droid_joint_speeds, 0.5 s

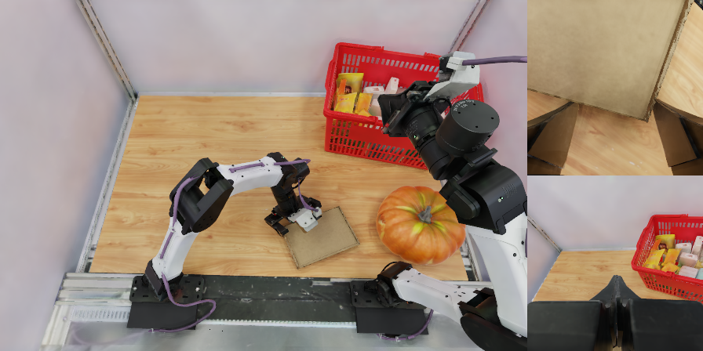R joints 32 60 96 -39 17 17, 266 -193 502, 97 24 -6, 21 -94 -27, 0. L joints -51 124 89 -56 38 90, 194 -51 29, -49 -38 -78, -64 77 2, 91. Camera -164 17 952, 50 3 -87, 3 -100 -2

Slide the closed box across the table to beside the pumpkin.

[-0.01, 0.02, 0.03, -0.04, 0.00, 0.00, 1.00, 0.00, 0.00, -0.01, 0.00, 0.00, 0.00, 0.00]
